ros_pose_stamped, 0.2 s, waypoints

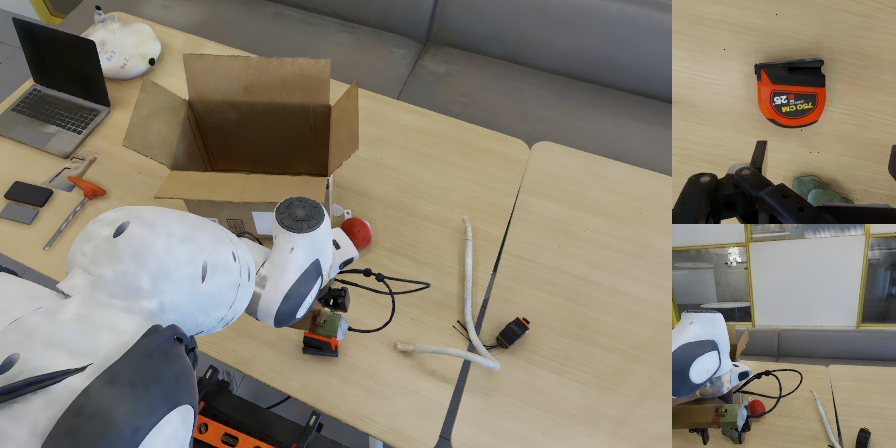R 396 -9 150, 0 0 -100, -20 98 0, 84. Camera 85 -210 1043, 48 23 -85, 42 -91 0
pose: {position: {x: 0.3958, y: -0.0092, z: 0.1496}, orientation: {x: -0.102, y: 0.995, z: 0.000, w: 0.001}}
gripper: {position: 0.0842}

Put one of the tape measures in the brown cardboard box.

pose: {position: {x: 0.4103, y: -0.0179, z: 0.1165}, orientation: {x: -0.134, y: 0.991, z: -0.007, w: -0.006}}
